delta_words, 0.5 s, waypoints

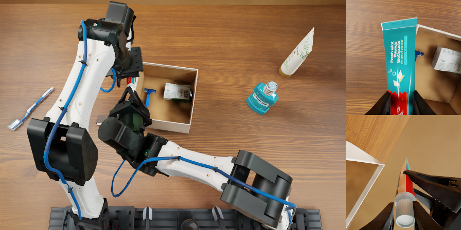R -116 742 300, -12 31 94, -51 -83 21, 18. L -122 756 368, 7 99 15, 99 -9 12, 21. Camera 927, 0 95 30, 100 0 0

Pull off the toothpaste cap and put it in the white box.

R right 8 up 9 near 23 tipaway 1 ccw 1 tipright 5 close 13 L right 2 down 1 near 1 tipnear 1 close 8
